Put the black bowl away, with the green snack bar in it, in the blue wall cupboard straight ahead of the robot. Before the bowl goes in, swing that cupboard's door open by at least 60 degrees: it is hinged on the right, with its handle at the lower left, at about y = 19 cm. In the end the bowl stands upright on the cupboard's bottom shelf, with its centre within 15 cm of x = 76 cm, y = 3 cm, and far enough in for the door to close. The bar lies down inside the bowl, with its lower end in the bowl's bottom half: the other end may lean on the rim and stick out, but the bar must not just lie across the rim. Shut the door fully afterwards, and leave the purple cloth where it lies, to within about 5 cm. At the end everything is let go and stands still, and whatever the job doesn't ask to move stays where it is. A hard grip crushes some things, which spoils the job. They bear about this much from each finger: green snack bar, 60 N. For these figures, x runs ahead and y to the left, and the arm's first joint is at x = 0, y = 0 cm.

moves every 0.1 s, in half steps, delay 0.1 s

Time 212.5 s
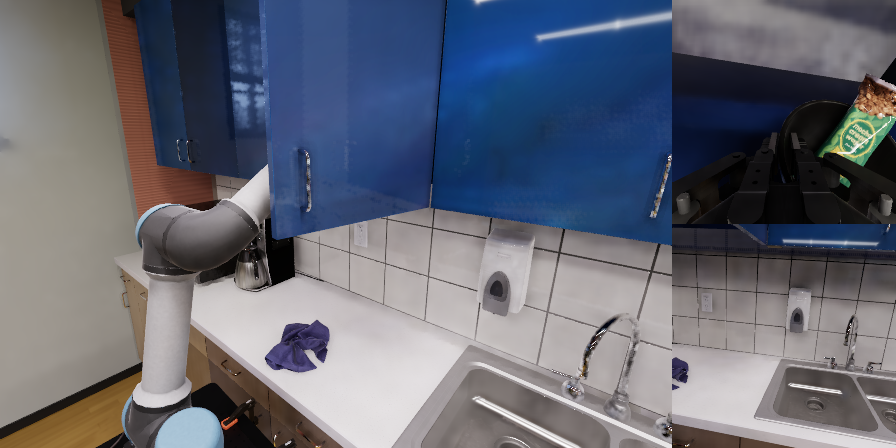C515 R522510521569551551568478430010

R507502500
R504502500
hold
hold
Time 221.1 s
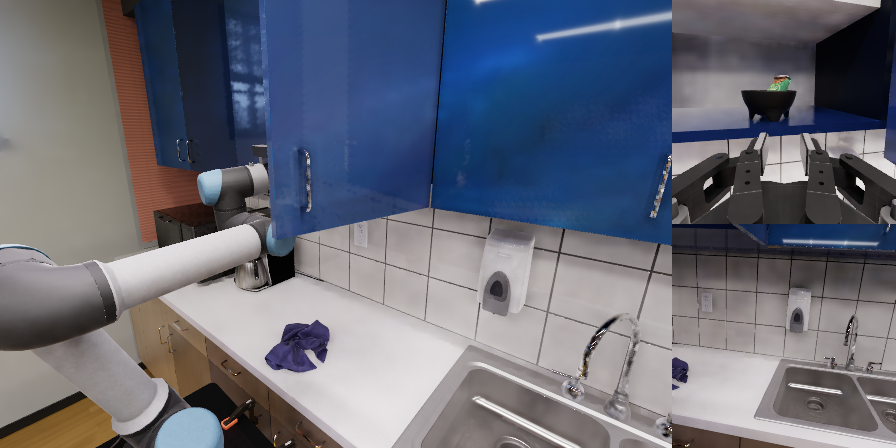C515 R490523473583491556556500417030

hold
R509504499
R529516493503504501500
R557536482506508498500
R591558465508514495500
R622582442513518491500
R645600418513522487500
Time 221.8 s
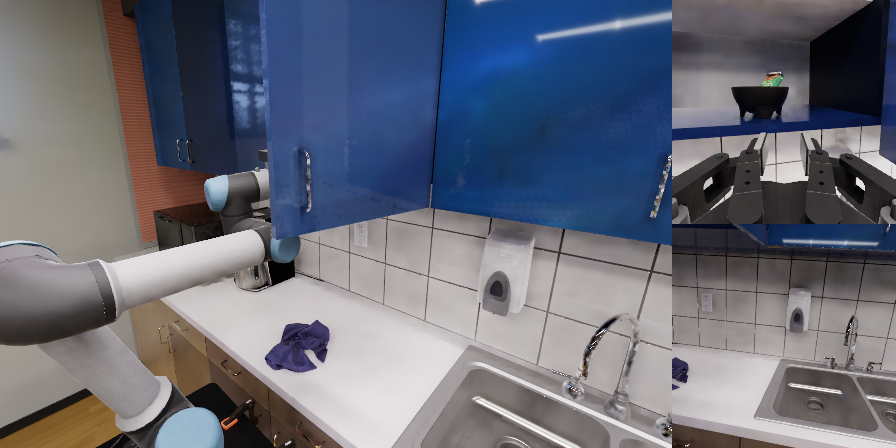C515 R499529470585487551552502414030

R655616390515526483500
R653628365514528481500
R642632344512528478500
R620632329509528477500
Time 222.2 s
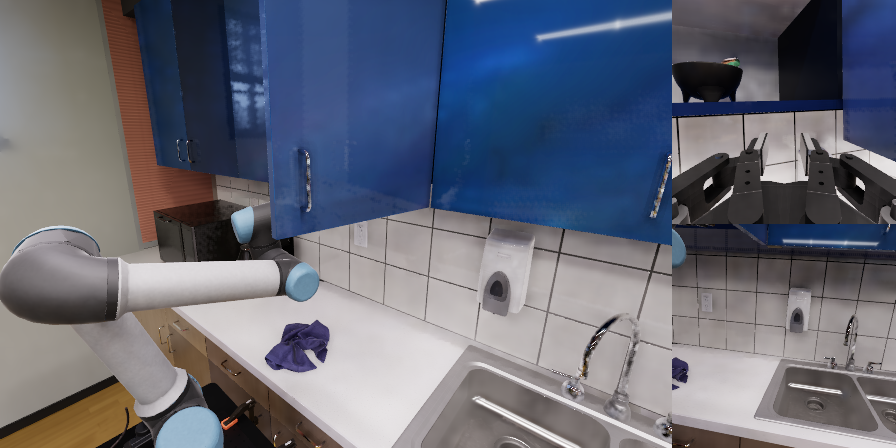C515 R516541458588479542544503410030

R595628327505528478500
R569618334503526479500
R545602352501524483500
R528584377500520486500
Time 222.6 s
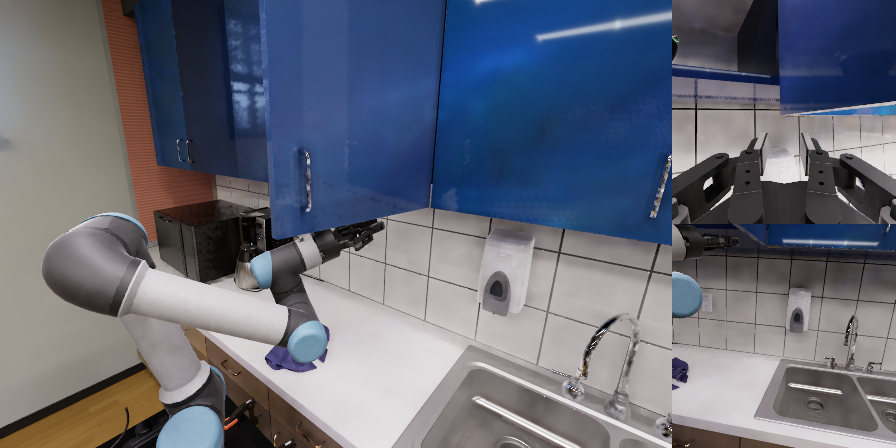C515 R528558435590469530532502405030

R515562409498516489500
R507540441498510494500
R504524466500506496500
R502512482
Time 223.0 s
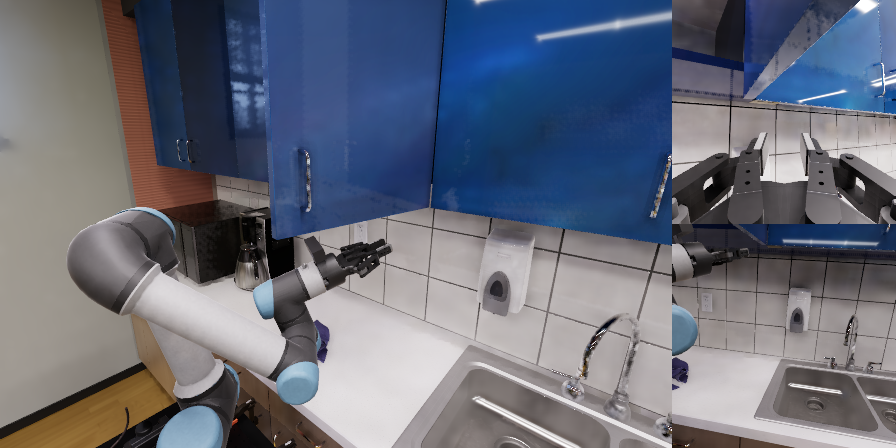C515 R529563427590466526528500404030

R502506492
R502504496
R502502496
hold
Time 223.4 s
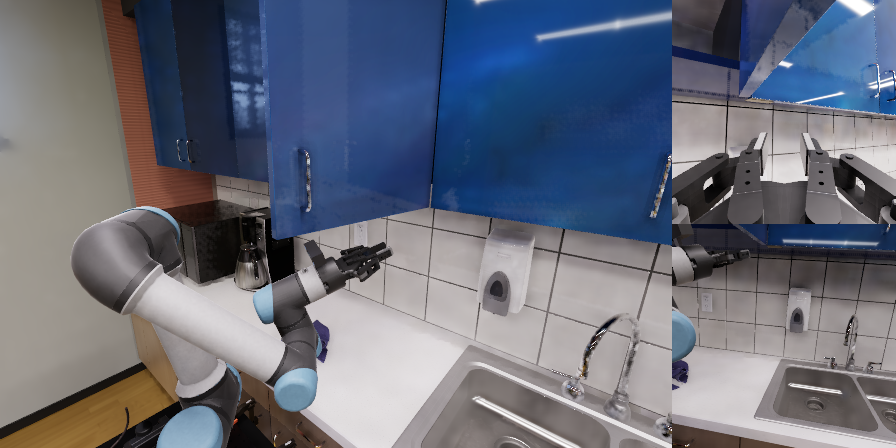C515 R529564426590465526527500404030

hold
hold
hold
hold
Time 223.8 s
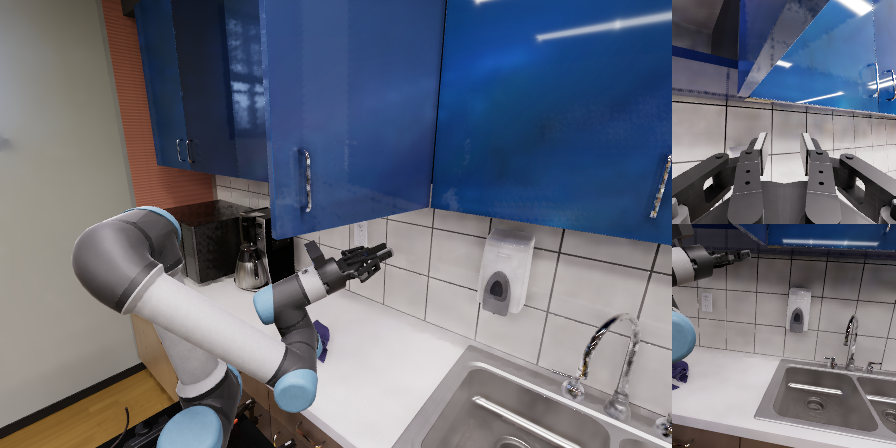C515 R529564426590466526527500404030

hold
R501490494501494494500
R501482487504486488500
R501472480508480483500
R501466473510476479500
R502464470511474476500
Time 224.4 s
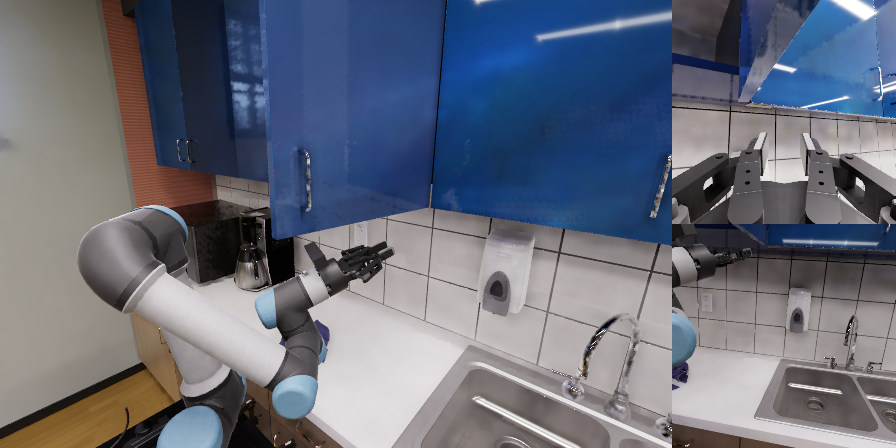C515 R529561424586459531534501406030

R504462469511474476500
R504462469510474475500
R504462469510474475500
R503462467510474475500
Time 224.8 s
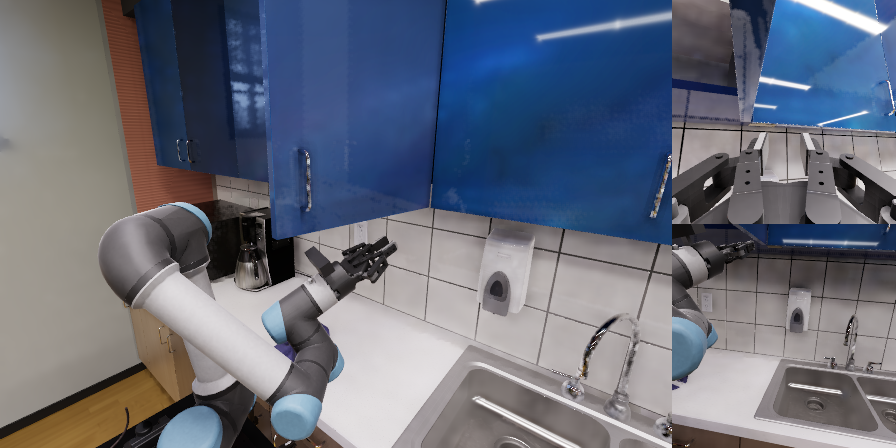C515 R530557420578449537544502410030

R502460470511474474500
R501456473511474474500
R502456477513474475500
R501454483513474475500
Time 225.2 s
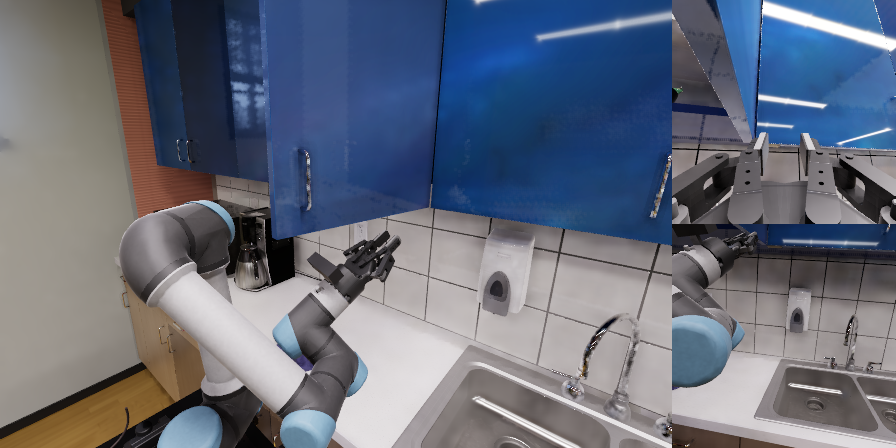C515 R530552417567440542554501416030

R500452488514476477500
R498450494514476477500
R498456497511480481500
R495456503512482482500
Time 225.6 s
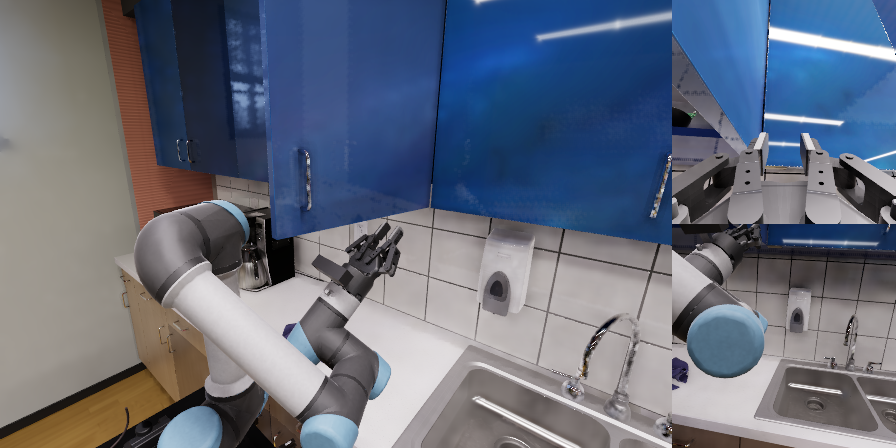C515 R530547415558432545562501421030

R491456508512482482500
R489454512514482481500
R489462512512484485500
R484472520508488487500
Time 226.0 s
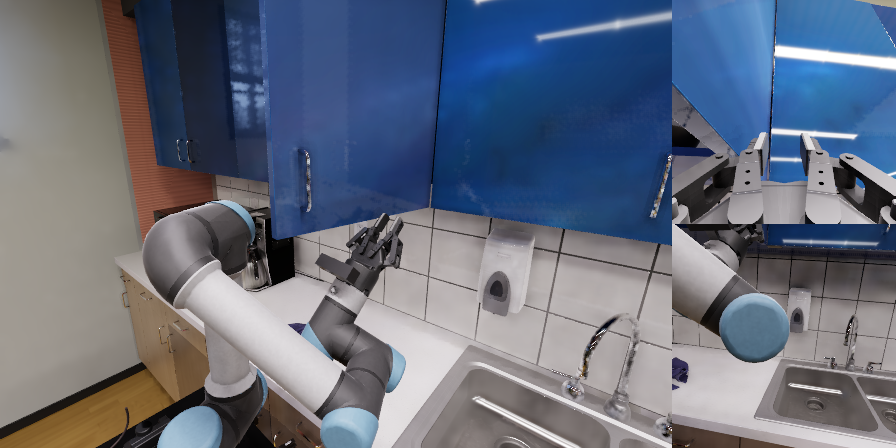C515 R529542416550426545567500426030

R479482526505492492500
R474490533504496495500
R470492538
R475494531
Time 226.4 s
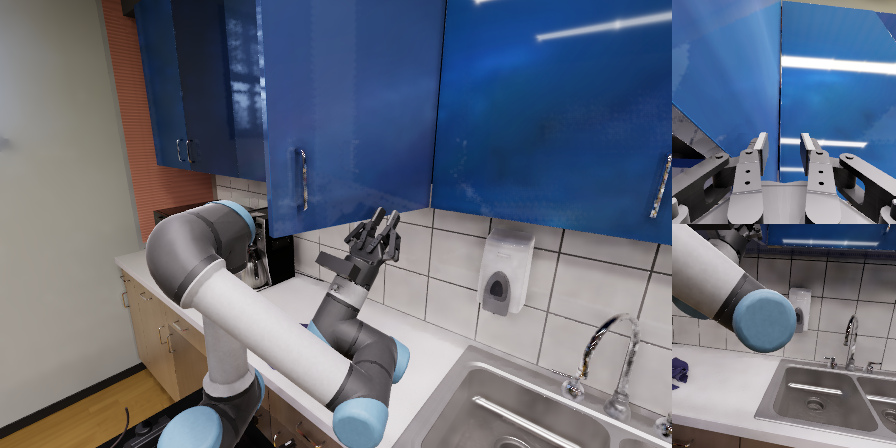C515 R527540420547424544569500427030

R473496532501498497500
R472496535
R469498537
R467498541500496500500
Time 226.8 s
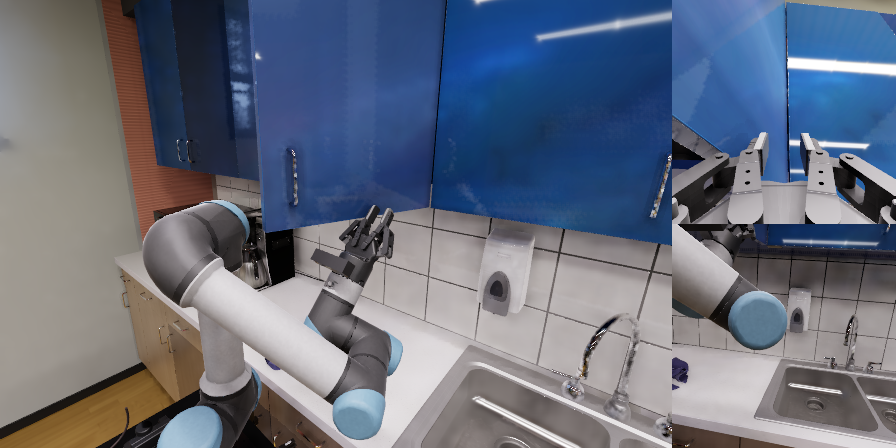C515 R524540423546423544569500428030

R471498533
R472498535
R473498536
R474498541
